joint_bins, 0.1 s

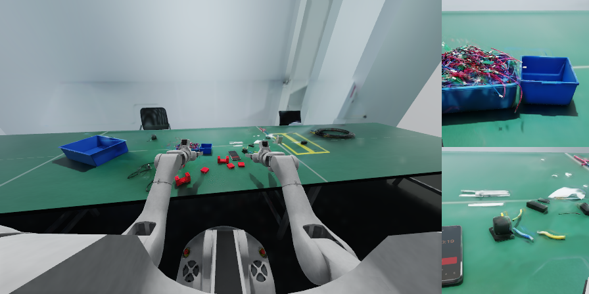R joints -68 1 -1 -102 -1 -55 -1, 511 -220 121, 90 0 -44, 0 -100 0, 119. L joints 67 0 0 -101 -1 54 0, 520 220 131, 90 -2 -43, -1 -100 2, 119. Base. Camera -242 25 574, 89 0 -46, 0 -100 0

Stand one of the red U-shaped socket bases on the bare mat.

128 128 128 128 128 128 128 252 128 128 128 128 128 128 128 253 132 127 128
